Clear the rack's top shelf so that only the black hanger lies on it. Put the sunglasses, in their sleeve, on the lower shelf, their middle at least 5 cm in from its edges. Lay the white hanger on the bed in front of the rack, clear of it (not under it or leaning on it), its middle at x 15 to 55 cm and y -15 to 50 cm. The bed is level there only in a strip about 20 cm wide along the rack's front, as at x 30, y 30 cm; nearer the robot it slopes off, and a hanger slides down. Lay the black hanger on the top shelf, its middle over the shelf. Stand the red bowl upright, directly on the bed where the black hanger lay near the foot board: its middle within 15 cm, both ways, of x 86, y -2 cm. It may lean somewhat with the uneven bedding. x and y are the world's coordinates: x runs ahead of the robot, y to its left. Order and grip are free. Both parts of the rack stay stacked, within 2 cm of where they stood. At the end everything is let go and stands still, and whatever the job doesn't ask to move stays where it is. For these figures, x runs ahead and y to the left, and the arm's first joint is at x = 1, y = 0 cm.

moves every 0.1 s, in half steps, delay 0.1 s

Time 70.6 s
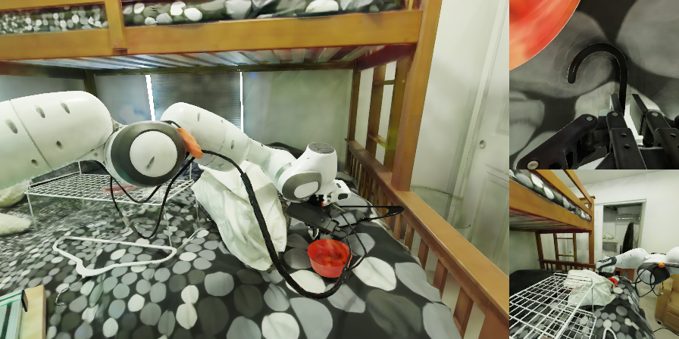C517 R553619444510595530422489561016e447526363

R503506506
R502504504
R502504504
R500502502
hold
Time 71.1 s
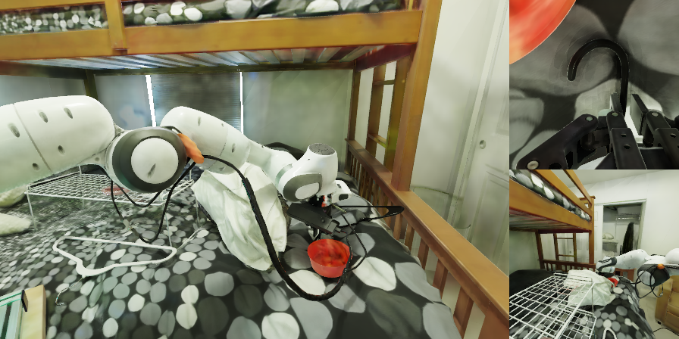C517 R553619445510595531422489561016e448528363

hold
hold
R498502500500500500484
R498502500500500500484
R498502500500500500486
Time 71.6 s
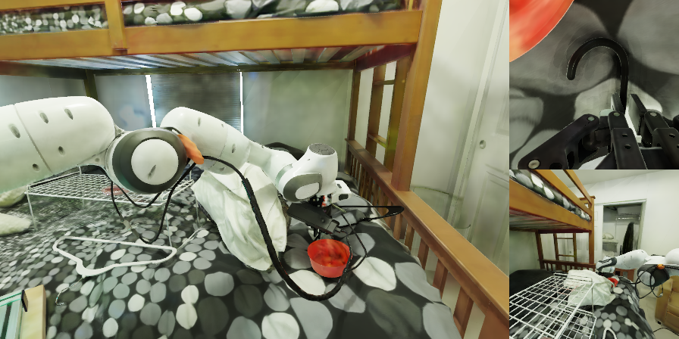C517 R553620445510595531422488561008e448528363

R500500498500500500492
R500500498500500500492
R500500498500500500492
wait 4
R497482494
R495464487
R490420485
R484376484
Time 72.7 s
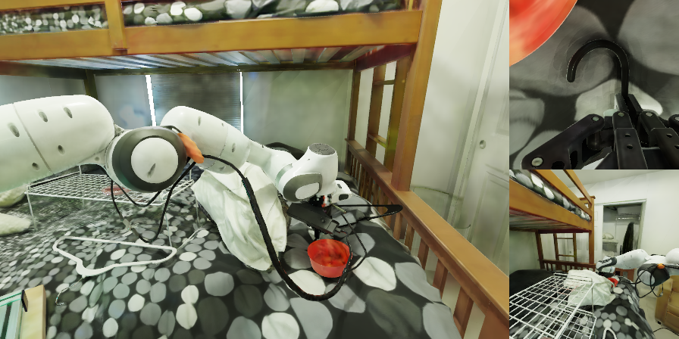C517 R553618444510595530422489562007e447524363

R476338485
R468320484
R454320477
R446328464495496506493
R439338453493494507493
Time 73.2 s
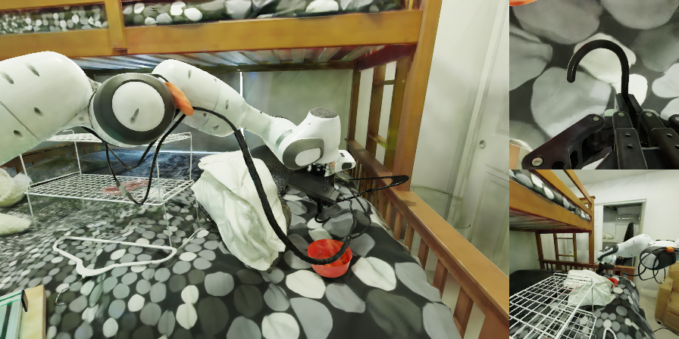C517 R553589444512594533422488561007e444504362

R436342446493492509493
R432346442493492509493
R430346442493490509493
R428346441493490509493
R428346441493490509493
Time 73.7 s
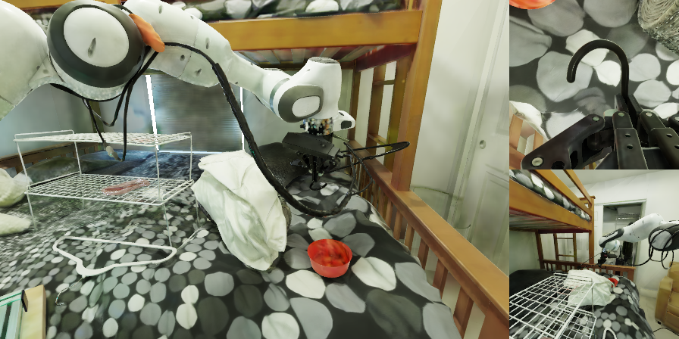C517 R545560438506595531420486559007e437484357

R430348444493490509493
R430348444493490509493
R434350446495490509493
R436350448495490509493
R454392462497494506493
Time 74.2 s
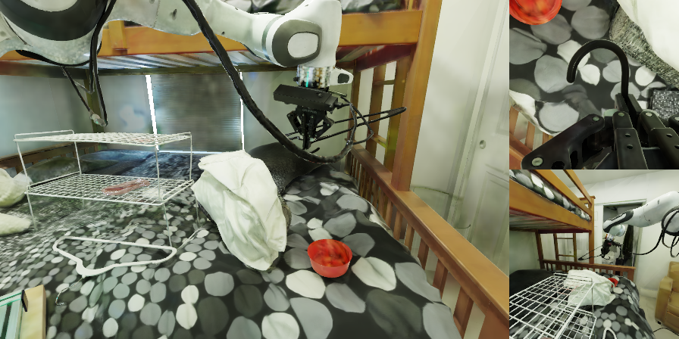C517 R534533429499596528418483554007e431472351

R472434477
R487472486
R493494491
R495500493
R497496494
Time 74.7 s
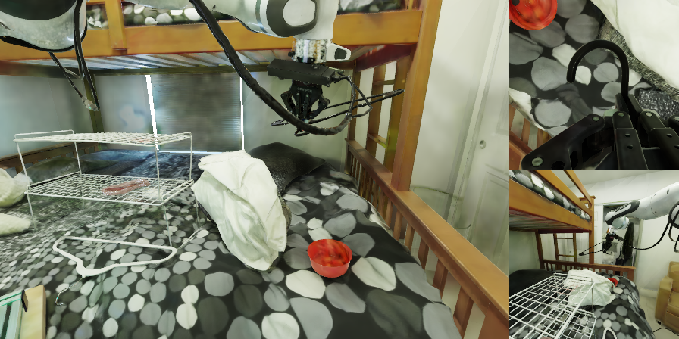C517 R531525427497596528417482553007e428468349

R497494494
R498494496
R498494500
R496494502
R496494502
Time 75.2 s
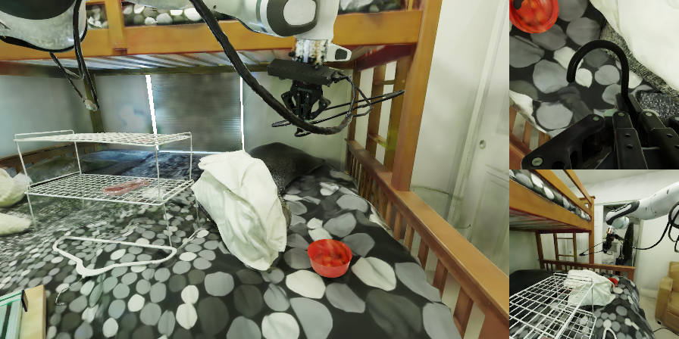C517 R531525426497596527417483553007e428468349

R498494502
R498496500
hold
hold
hold
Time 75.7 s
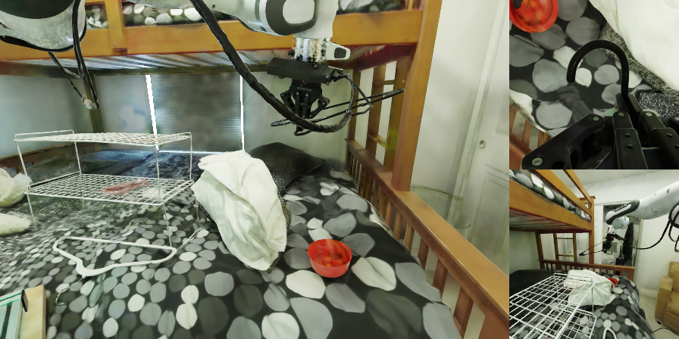C517 R531525426497596527417483553007e427467349

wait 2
R477500522500498502493e494498503
R415500575503494508493e472488513
R318498646504490519493e441474521
R334498632504492517493e446474518
R247496666503488523493e420460517
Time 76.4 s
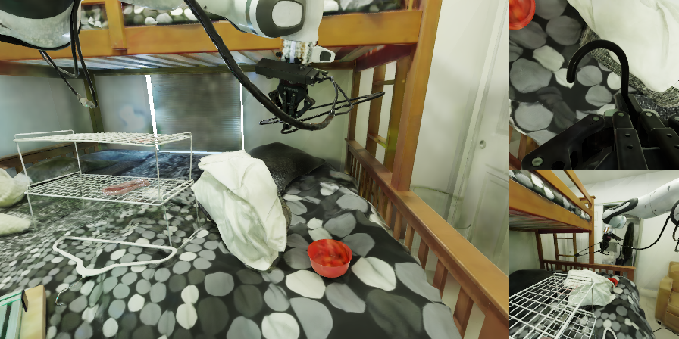C517 R514525442491596528415478548007e423466351

R317498606502494516493e439468505
R219498629499488524493e414456498
R293498583500494518493e437464491
R182498600495486526493e409454484
R265498562496492520493e432464482
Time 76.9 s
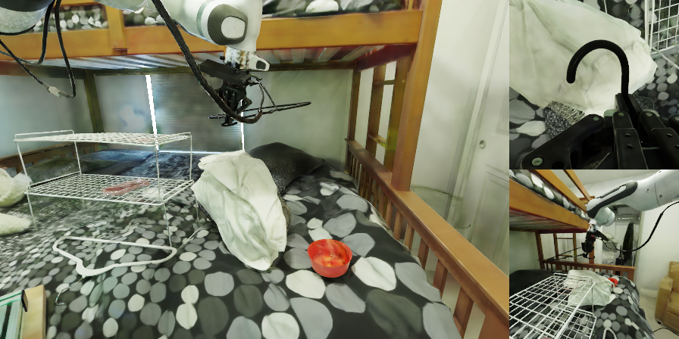C517 R468524466476594524414467540007e409461354

R163500558491486523493e409456469
R257500528494492517493e435464470
R173500509488486519493e418458456
R273500496492492513493e444468461
R211502471488488515493e434464448
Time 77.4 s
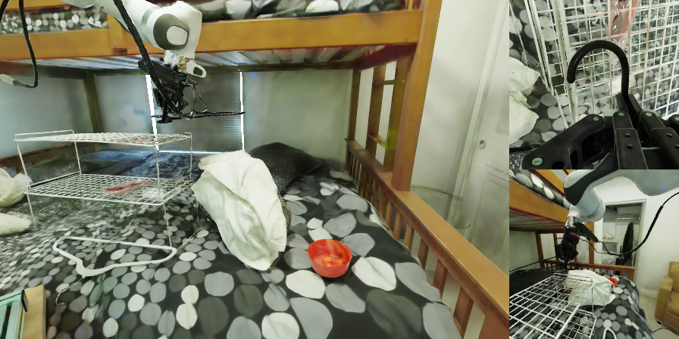C517 R411523474462591513414460532007e395455352

R190504444484486512493e432464440
R266506451489492509493e450472448
R290506439489494505493e458474447
R363504450494498503493e475480455
R427504467e488486468
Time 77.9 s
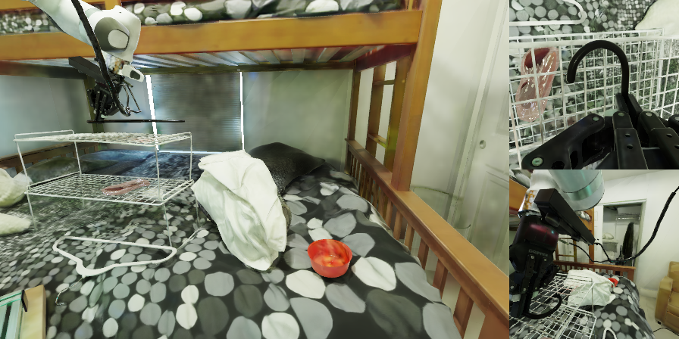C517 R364524464456590499413458526007e386451346

R471504489502506500493
R496504504504508500493
R501504508504508500493
R501502510504508500493
R501502512504508500493
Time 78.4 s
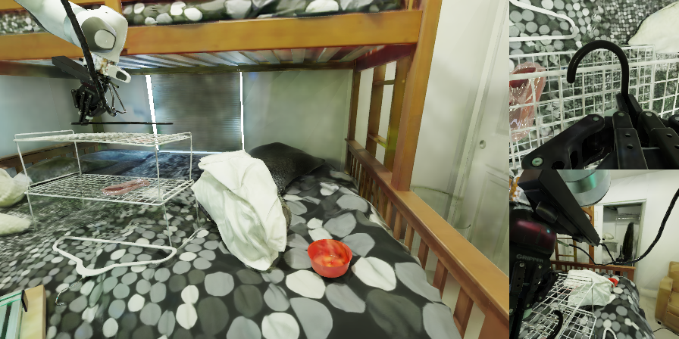C517 R360524461456590498413458527007e384450343

R501500508504506500493
R498498504
R496498502
R496498502
hold
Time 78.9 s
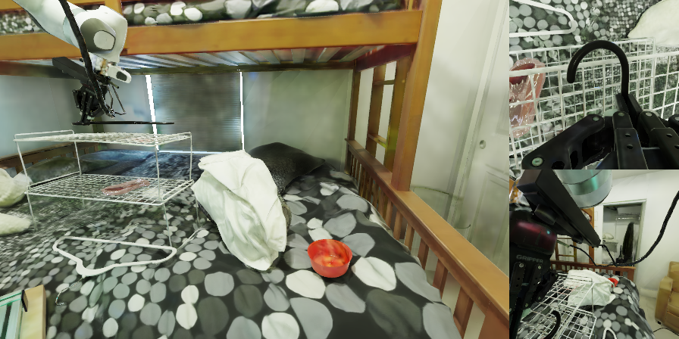C517 R360524462456590501414457528007e384449342

hold
hold
R501518506
R503532508
R503540512
R502542514
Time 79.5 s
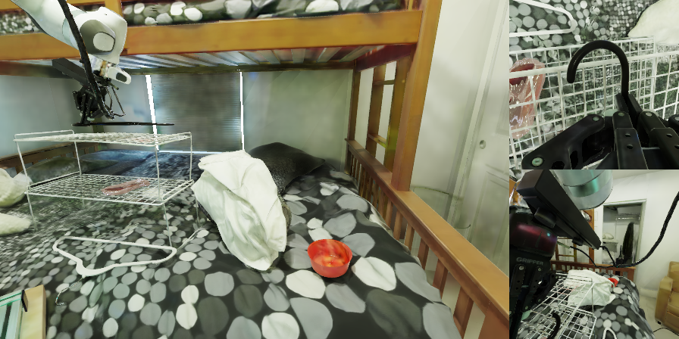C517 R360526462456590501414457529007e384449342

R502538516
R502532516
R500528514
R500526514
R500526514
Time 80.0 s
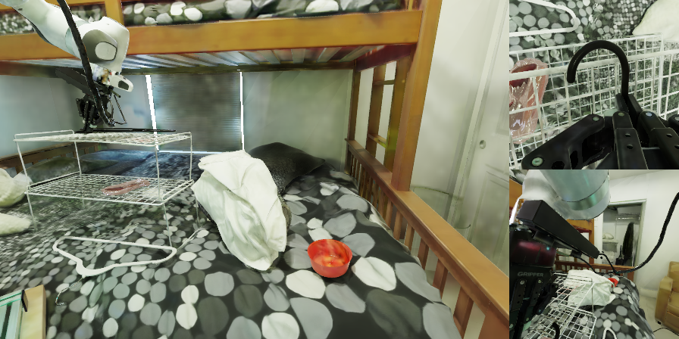C517 R361532464456590501415458531007e384450344

R502524514
R501518512
R501514512
R501510510
R501508510
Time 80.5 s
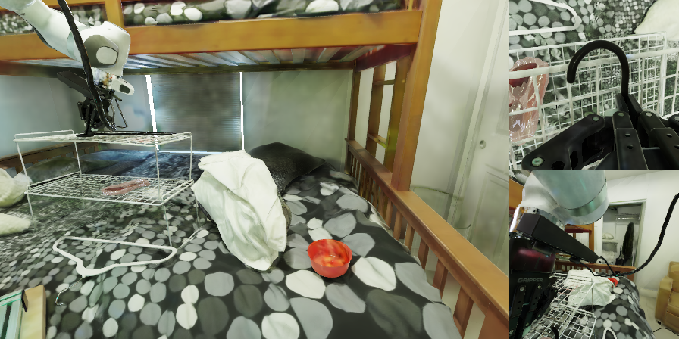C517 R361534464456590501415458531007e384450345

R501506510
R501506508
R501506508
R501504508
R501500508
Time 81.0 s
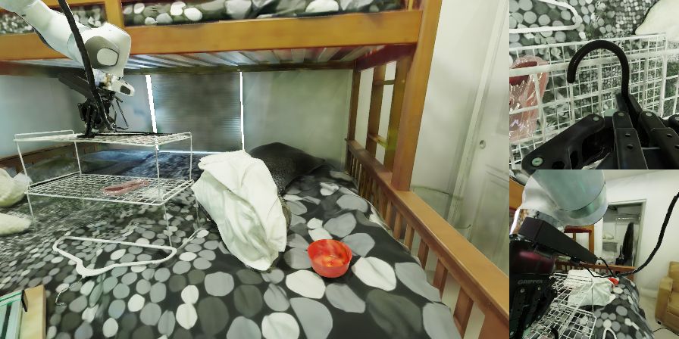C517 R361535464456590501414457528007e384451345

R501500506
R499500506
hold
hold
hold
